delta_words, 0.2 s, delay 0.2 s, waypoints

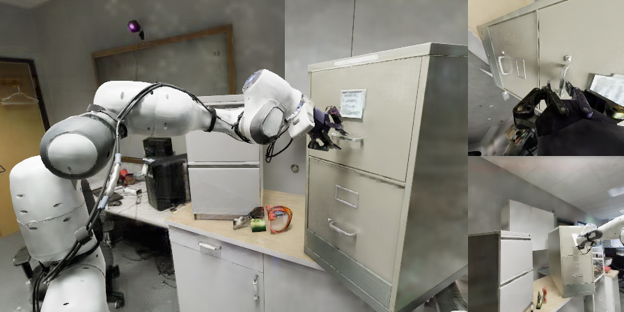R 316 150 718, 79 54 30, 48 -84 24, 44. Camera 681, -1 25 97, 100 5 0

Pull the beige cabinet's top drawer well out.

R right 20 down 1 away 2 cw 1 close 39
